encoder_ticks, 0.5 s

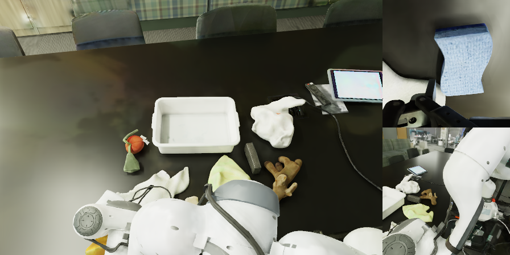R joints 79 49 -18 -100 -12 160 68, 350 616 68, 34 8 -94, -20 98 1, 88. Camera -43 373 1073, 61 -7 -79, -11 -99 0
2952,2607,1840,909,1910,3863,2821,88

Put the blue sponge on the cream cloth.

2974,2477,1824,846,1889,3794,2809,89
